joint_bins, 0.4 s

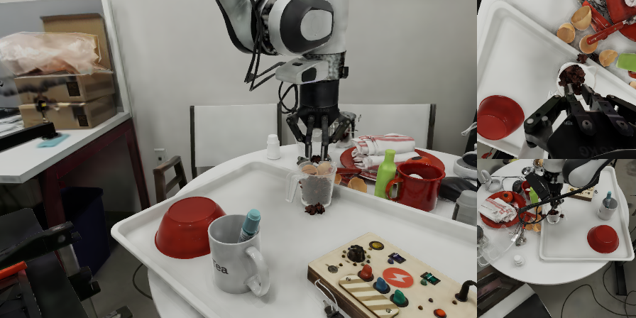R joints 6 50 -5 -91 8 142 141, 695 30 123, 3 4 -100, 59 -81 -2, 18. Camera 159 -364 396, 58 72 -39, 76 -65 -6

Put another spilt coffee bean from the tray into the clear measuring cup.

128 134 128 132 128 129 128 0
